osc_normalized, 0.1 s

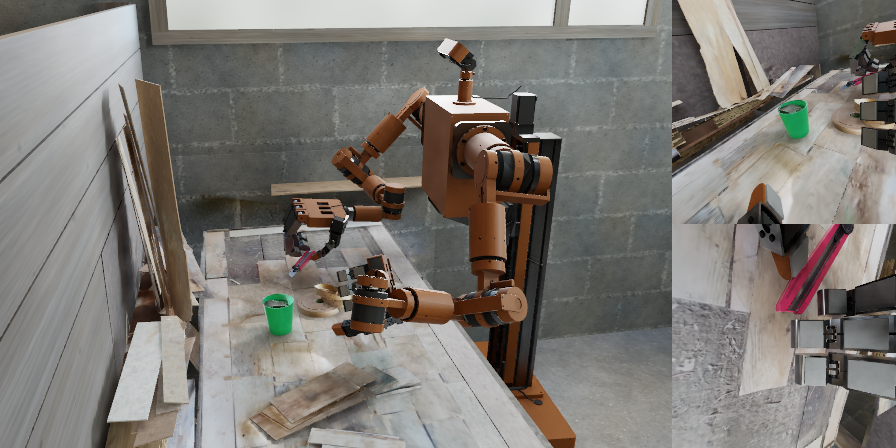R 454 -38 62, 3 -2 -100, -74 68 -3, 17, tips -133 -57 127, -140 -97 116, -91 -103 117, -70 -129 104. L 410 438 110, 94 1 -35, 11 -95 29, 121, tips -132 37 143, -216 178 107, -192 209 104, -161 232 94. Camera 564 1836 851, -10 -93 -34, -99 11 0

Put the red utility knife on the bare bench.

[0.073, 0.013, 0.006, 0.010, -0.041, 0.039, 0.73, 0.000, 0.000, 0.000, 0.000, 0.000, 0.000, 0.000, 0.000, 0.000, 0.000, 0.000, 0.000, 0.000, 0.000, 0.000, 0.000, 0.000, 0.000, -1.00, 0.000, 0.000, 0.000, 0.000, 0.000, 0.000, 0.000, 0.000, 0.000, 0.000, 0.000, 0.000]
